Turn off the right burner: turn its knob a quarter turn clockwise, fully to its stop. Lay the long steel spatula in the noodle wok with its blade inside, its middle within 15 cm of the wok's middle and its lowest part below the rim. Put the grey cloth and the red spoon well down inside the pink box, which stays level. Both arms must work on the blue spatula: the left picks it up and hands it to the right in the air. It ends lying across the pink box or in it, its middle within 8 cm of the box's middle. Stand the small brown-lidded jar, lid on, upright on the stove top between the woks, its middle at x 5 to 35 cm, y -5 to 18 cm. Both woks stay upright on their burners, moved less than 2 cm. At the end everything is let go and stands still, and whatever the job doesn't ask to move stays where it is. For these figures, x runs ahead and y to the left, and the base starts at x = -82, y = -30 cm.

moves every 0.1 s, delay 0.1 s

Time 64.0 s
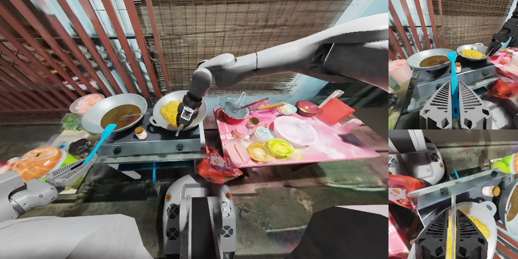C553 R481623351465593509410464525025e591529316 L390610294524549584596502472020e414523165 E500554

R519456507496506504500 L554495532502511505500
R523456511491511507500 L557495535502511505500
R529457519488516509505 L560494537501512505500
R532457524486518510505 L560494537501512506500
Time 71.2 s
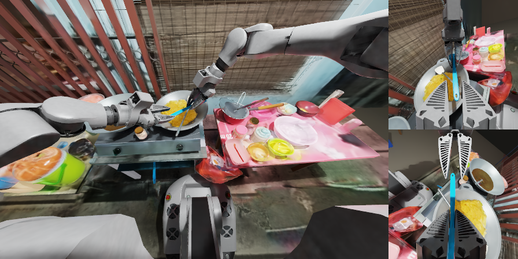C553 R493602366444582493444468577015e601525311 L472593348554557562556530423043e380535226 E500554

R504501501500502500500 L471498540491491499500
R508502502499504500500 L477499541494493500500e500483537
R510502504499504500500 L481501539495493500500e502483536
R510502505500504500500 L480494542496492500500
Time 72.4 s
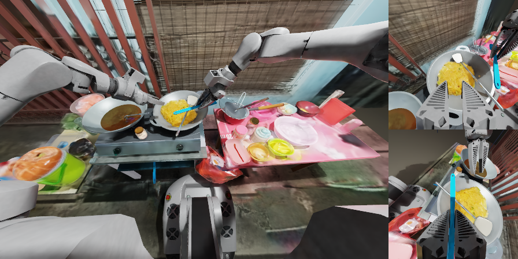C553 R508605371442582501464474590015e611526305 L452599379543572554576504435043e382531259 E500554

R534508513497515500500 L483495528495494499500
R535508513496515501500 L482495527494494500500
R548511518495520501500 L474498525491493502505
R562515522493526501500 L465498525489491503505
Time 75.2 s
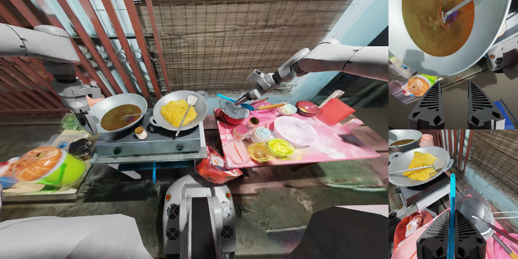C553 R572619396456585531557500582015e624532289 L364610336475594477586511451085e399492289 E500554

hold
B501504495
B501507489
B501509484
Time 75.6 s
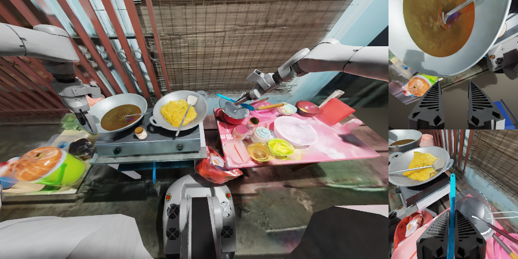C553 R572619395456585531558500582015e624532289 L364609337475594477586511451085e399492289 E500554

B501510481
B501511481
B501511481
B501512481
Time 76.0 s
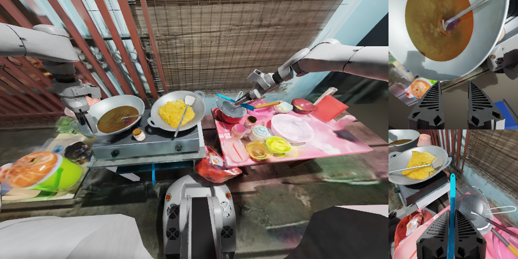C553 R572621392456585531557500582015e624534286 L363611333475594477586511451085e399494285 E500554

B501512481
B501512480
B501512480
B501511480
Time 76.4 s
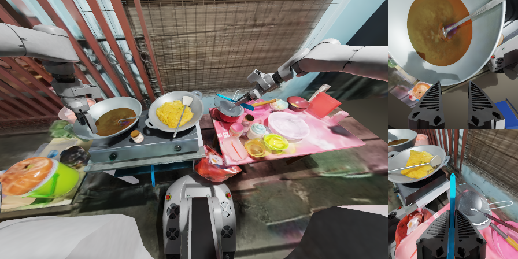C553 R566627392456585531558500582015e618540285 L358617335475594477586511450085e393500286 E500554

B501511481
B501511481
B502511481
B501512481
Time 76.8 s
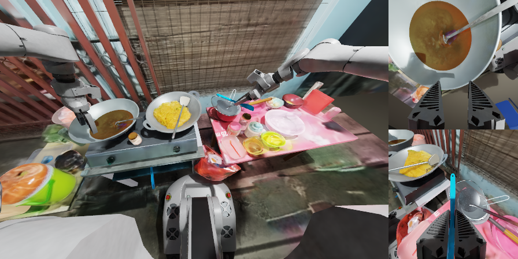C553 R566627392456585531558500582015e618540285 L358617335475594477586511450085e393500286 E500554

B501512480
B501512480
B501512480
B501511481
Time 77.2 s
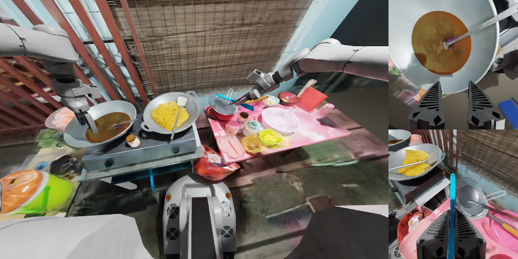C553 R572622396457585531558500581015e622535289 L363613340475594478586511450085e398495292 E500554

B501511481
B501511481
B501512480
B501512480
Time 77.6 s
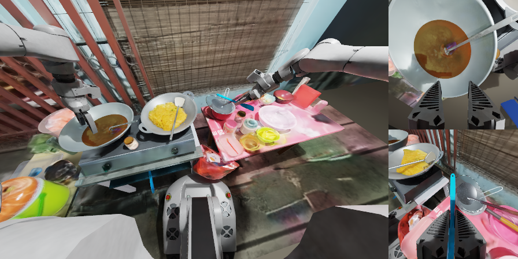C553 R570622394456585531558500582015e622535288 L362612336475594477586511450085e397495288 E500554

B501512480
B501512481
B501512481
B501511481
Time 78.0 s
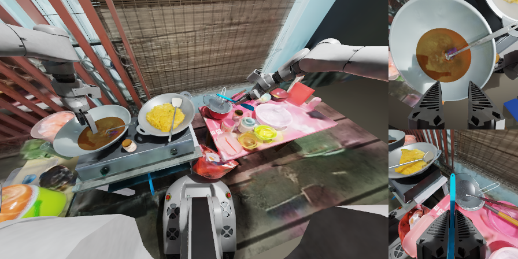C553 R570622395457585531558500581015e621535288 L361612338475594477586511450085e396495289 E500554

B501511481
B500511480
B500512480
B500512480
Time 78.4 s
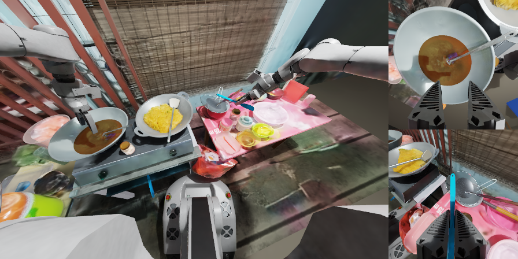C553 R572621395456585531558500582015e623534289 L363612337475594477586511450085e399494289 E500554

B501512481
B501512481
B501512481
B500511481
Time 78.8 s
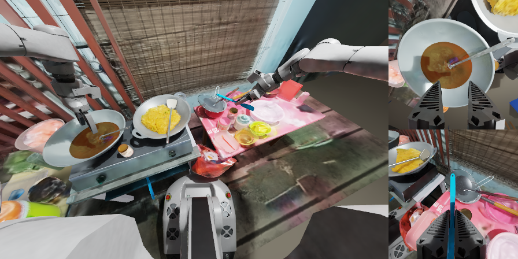C553 R566621393457585531558500581015e617534286 L357612336475594477586511450085e392494288 E500554

B500511480
B500511480
B501512480
B501512481
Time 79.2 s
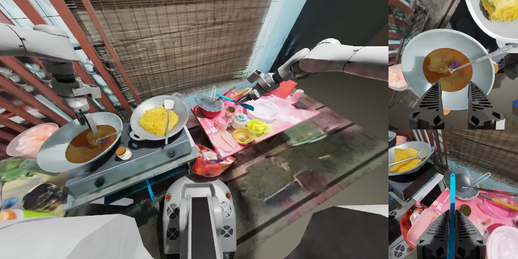C553 R571620399456585531557500582015e623533292 L363610340475594477586511451085e398493292 E500554

B501512481
B500512481
B500512481
B500512480
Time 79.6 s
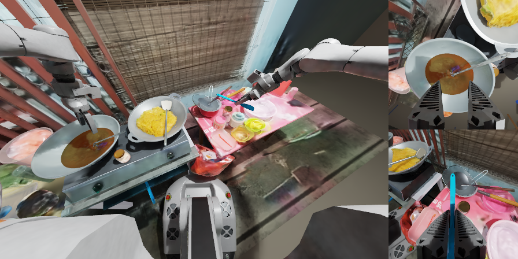C553 R571627396456585531557500582015e623540290 L362618337475594477586511451085e398500289 E500554

B500511480
B500511480
B500511480
B500512481
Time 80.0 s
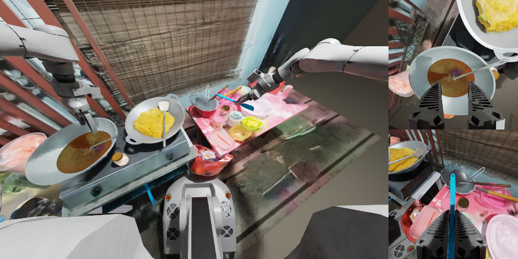C553 R572622395457585531558500581015e622535288 L362613339475594478586511450085e397495291 E500554

B500512481
B500512481
B500512481
B500512481
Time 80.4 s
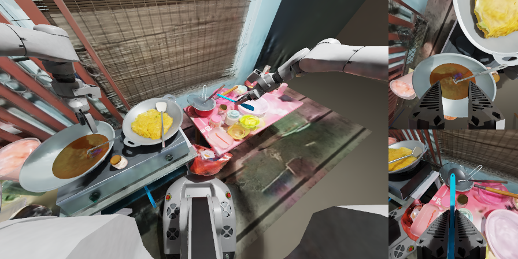C553 R569622395456585531557500582015e622535289 L361612336475594477586511451085e397495288 E500554

B500512480
B500511480
B500511480
B500511480
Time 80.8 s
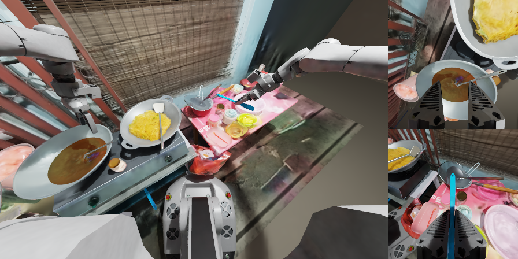C553 R570622394456585531558500581015e622535288 L361612337475594477586511450085e397495289 E500554

B500512481
B500512481
B500512481
B500512481
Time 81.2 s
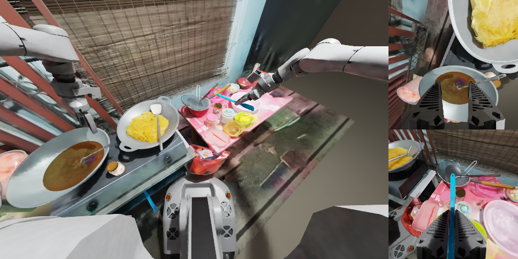C553 R569623395457585531558500581015e619537288 L360614338475594478586511450085e395497290 E500554

B500512481
B500512481
B500511480
B500511480
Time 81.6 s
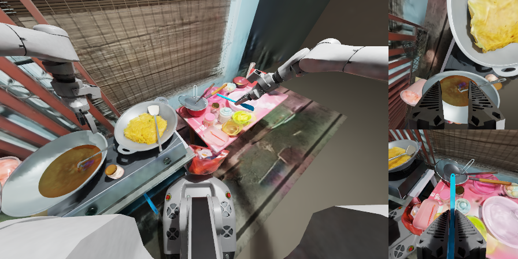C553 R572624397457585531558500581015e623537290 L363614340475594477586511450085e399497292 E500554

B500511480
B500512480
B500512481
B500512481
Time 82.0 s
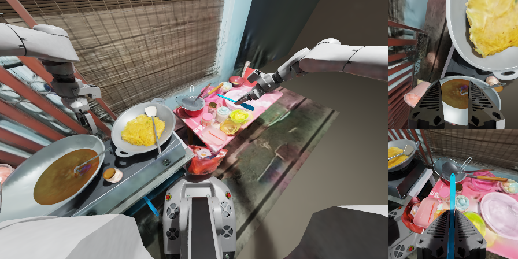C553 R565624395456585531558500582015e617537289 L357614337475594477586511450085e392497289 E500554

B499512481
B499512481
B499511480
B500509486
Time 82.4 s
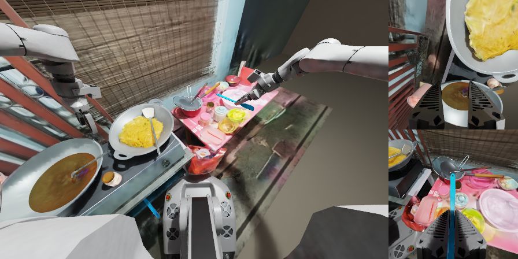C553 R569625398456585531557500582015e621538292 L361615339475594477586511451085e396498291 E500554

B500507492
hold
hold
hold
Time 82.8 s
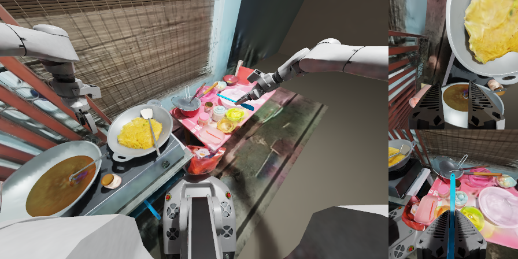C552 R569620397456585531557500582015e621533291 L361610338475594477586511451085e397493290 E500554

hold
L497505503497501502509
L495510506495503503509
L491520510489506505519
L486527514485508508516e557538553
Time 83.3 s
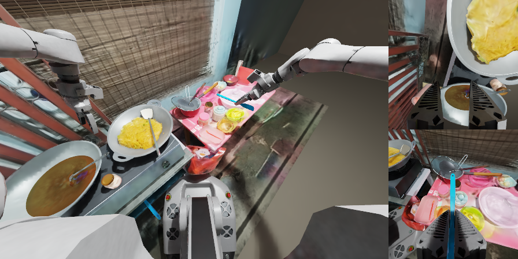C552 R569620397456585531557500582015e621533291 L359613340472592473585511448096e402496296 E500554

L491529508488509507515e548536540
L500526503492509504508
L504523491495507501500
L506522482498506498500
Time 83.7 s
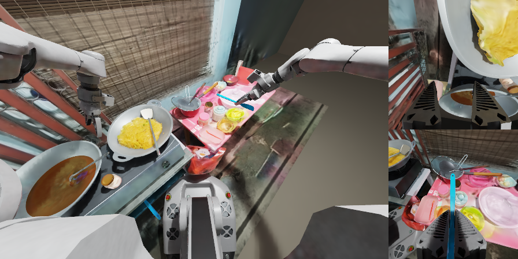C552 R569620397456585530557500582015e621533291 L356623341462585464578509438113e415507309 E500554

L509520477499504497500
L509518478500503497500e486489490
L509519478500504497500e488491490
L508516481501505498500
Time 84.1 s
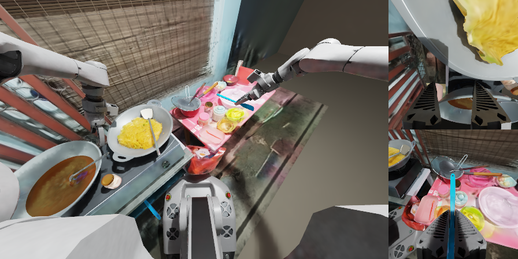C552 R569620397456585530557500582015e621533291 L359632333463586465573505432113e409505305 E500554

L508517479500504498500
L509518478500504497500
L509519478500504497500
L509519477499504497500
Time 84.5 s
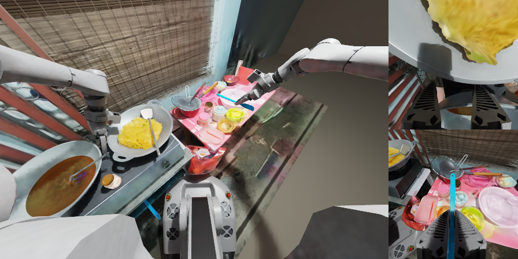C552 R569620397456585530557500582015e621533291 L363639326463588469568503427113e403504300 E500554

L510517484503503494500
L510516490506502490500
L512515500511501485500e468493461
L514514508515500482500e465496451
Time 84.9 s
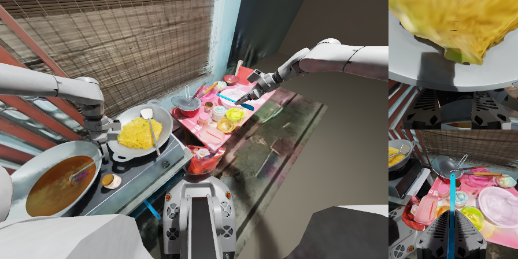C552 R569620397456585530557500582015e621533291 L366645320469591474565501424113e395504292 E500554

L516510514515499482500
L515508514514499483500
L512506509510499487500
L508503507507499492500
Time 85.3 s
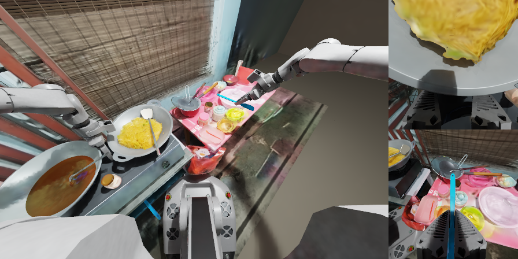C552 R569620397456585530557500582015e621533291 L371651324492600494565500424113e383505272 E500554

L503501504503500496500
L502499502
hold
hold
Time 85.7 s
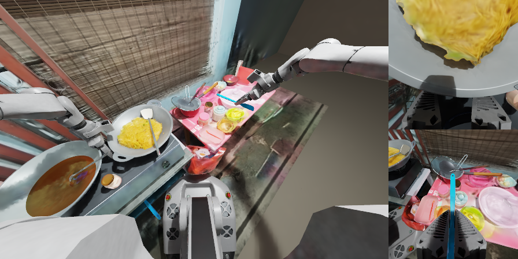C552 R569620397456585530557500582015e621533291 L372652325498600498566500425113e381507267 E500554

L500501501
L500502501
L501503499
L501503499
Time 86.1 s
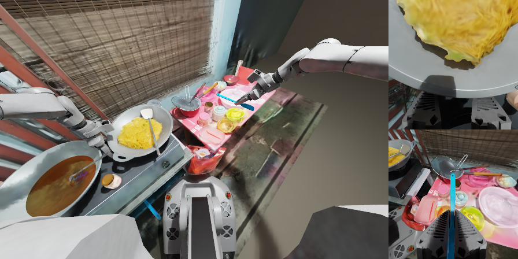C552 R569620397456585530557500582015e621533291 L372652325498600498566500424113e381507268 E500554

L500502500
L500502500
L500503500
L501503500
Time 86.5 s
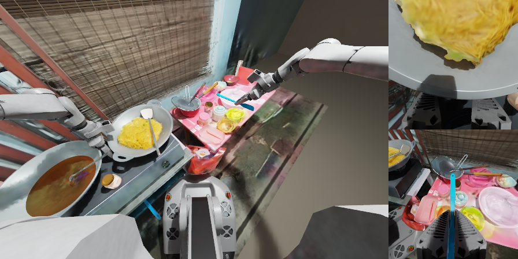C552 R569620397456585530557500582015e621533291 L372653325498600498565500424113e381507268 E500554

L500503499
L500503500
L500500500
hold
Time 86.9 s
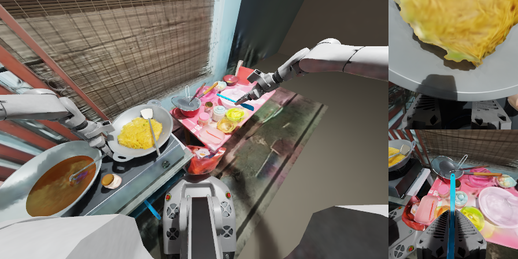C552 R569620397456585531557500582015e621533291 L372653325498600498566500425113e381507269 E500554

hold
hold
hold
L501500499500500500495
L501500499500500500495
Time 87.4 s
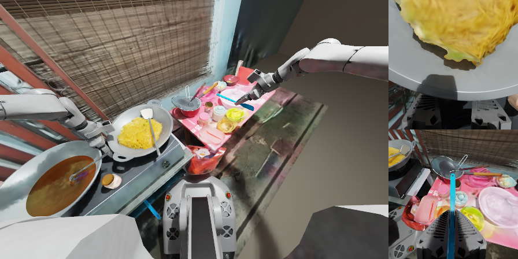C552 R569620397456585531557500582015e621533291 L372653325498600498566500425113e381507268 E500554

L500500499500500500492
L499500498500500500492
L500500498499500500492
L501500499499499500492
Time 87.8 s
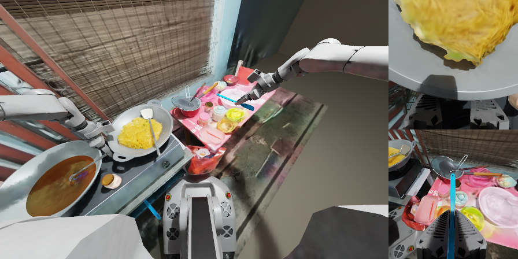C552 R569620397456585531557500582015e621533291 L372653325498600499565501424104e381507268 E500554

L501500499500499500495
L499500499500500500495
L499500499500500500506
hold
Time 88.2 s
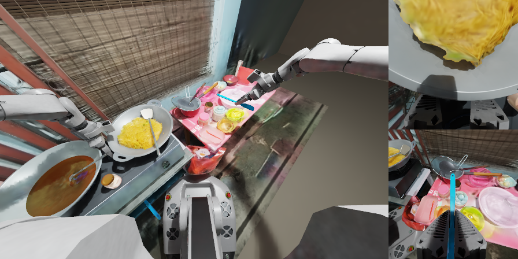C552 R569620397456585531557500582015e621533291 L373653325498600499566500425104e381507268 E500554

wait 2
L495497502499500502500
L491493503497500503500
L485491505494500507500
L480492506491500512500
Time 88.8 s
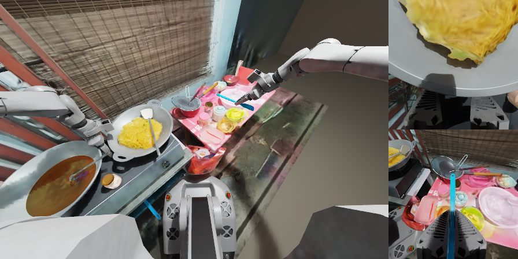C552 R569620397456585531557500582015e621533291 L370651326495600496566500425104e383506272 E500554

L477494506489501514500
L476495505489501514500
L480492506490501512500
L484489508491500510500
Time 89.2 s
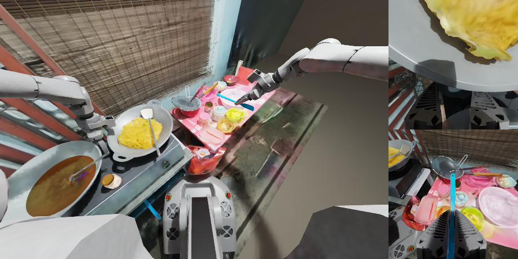C552 R569620397456585531557500582015e621533291 L361648329478596482565501424104e393504289 E500554

L492482514494500505500
L499477518497500501500
L501474522499500499500
L501472524499500498500
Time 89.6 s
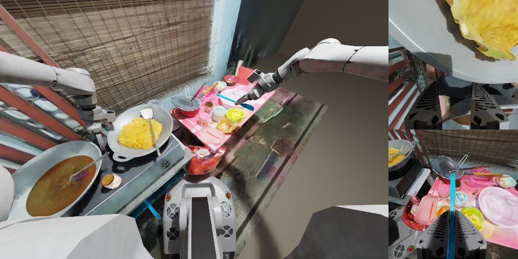C552 R569620397456585531557500582015e621533291 L358640333472593474566498425104e401504299 E500554

L501470522501498497500
L502469520502496497500e504490501
L503464514507488496500
L506461509511482494500
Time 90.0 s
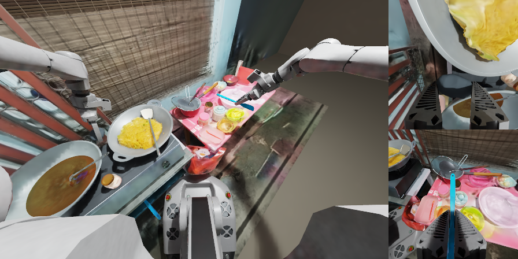C552 R569620397456585531557500582015e621533291 L358628341478594474570497429104e404500299 E500554

L510459505513478493500
L515460506514478493500
L530470510513484494500
L544480513511489494500e487484474
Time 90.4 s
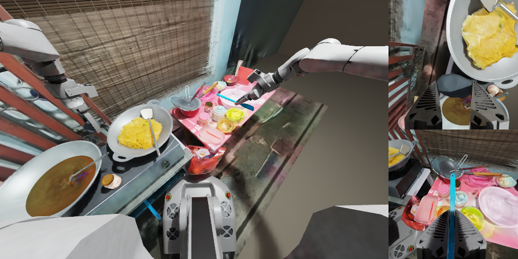C552 R569620397456585531557500582015e621533291 L363613343491599487587501451104e397491288 E500554

L556489514510493495500e490491481
L561493516509495496500
L564496512508496496500
L561501508507497497500
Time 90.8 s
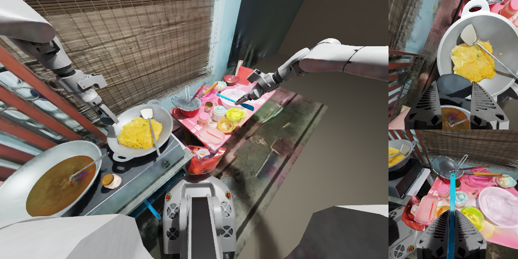C552 R569620397456585531557500582015e621533291 L387607352499600502592502461104e392488280 E500554

L559504505506497497500
L562500511508497497500
L565501513508497497500e507492505
L569499517509497497500e512487509
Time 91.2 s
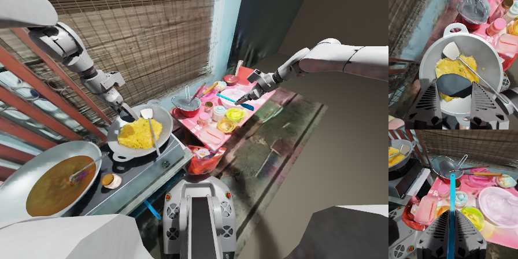C552 R569620397456585531557500582015e621533291 L412608355504599511594500465103e391489279 E500554

L567494522510498499500
L565498518508498499500
L565503512506499499500
L565507509504500500500
